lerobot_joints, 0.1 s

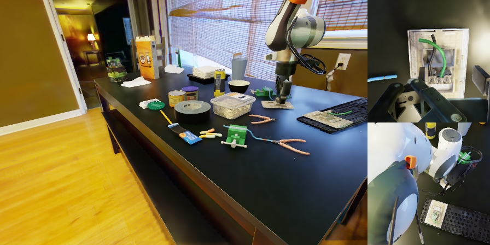R joints -18 36 -12 -116 11 151 -75, 500 -292 36, -4 0 -100, -62 79 2, 66. Camera 165 514 327, 71 -54 -45, -62 -78 -5
{"j1.pos": -17.7, "j2.pos": 36.5, "j3.pos": -11.6, "j4.pos": -116.5, "j5.pos": 11.4, "j6.pos": 150.9, "j7.pos": -75.1, "grip.pos": 75}

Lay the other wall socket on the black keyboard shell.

{"j1.pos": -20.1, "j2.pos": 39.2, "j3.pos": -9.5, "j4.pos": -114.1, "j5.pos": 13.1, "j6.pos": 152.5, "j7.pos": -77.5, "grip.pos": 75}
